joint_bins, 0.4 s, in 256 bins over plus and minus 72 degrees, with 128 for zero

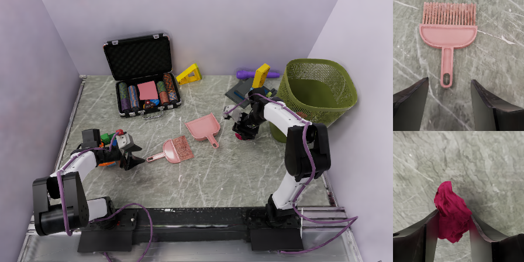R joints 9 101 69 -46 -18 -62, 339 -228 70, 16 34 -93, 95 -30 5, 36. L joints 11 72 27 -20 67 62, 235 202 93, 34 -88 -34, -93 -37 2, 52. Camera -180 9 947, 52 -3 -85, -2 -100 3

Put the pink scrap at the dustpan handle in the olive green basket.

128 129 128 128 128 128 0 128 128 128 128 128 128 152
